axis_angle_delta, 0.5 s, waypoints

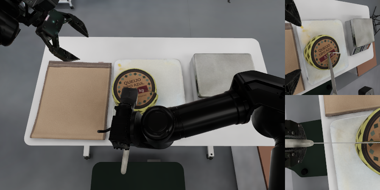R 259 39 165, -5 0 -100, -10 -100 0, 16. L 562 189 300, -12 -63 -76, -98 18 0, 94. Camera 170 -9 866, 37 0 -93, 2 -100 1

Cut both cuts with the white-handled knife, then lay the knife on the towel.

right position: -0.1 0.0 -1.4; rotation: 0.55 0.50 0.67 0.3; gripper: 0.0
left position: 0.0 0.0 0.0; rotation: 0.96 0.26 0.06 0.1; gripper: 9.5
